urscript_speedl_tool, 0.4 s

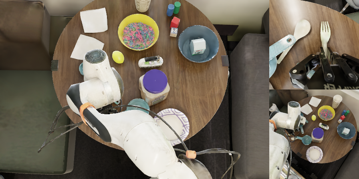R -151 1204 306, -8 97 -24, -96 -1 27, 15. Camera 1219, 0 95 30, 100 0 0

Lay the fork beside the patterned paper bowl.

speedl(in_tool([0.056, -0.023, -0.006, -0.03, 0.01, 0.15]), a=5)
rq_move(255)
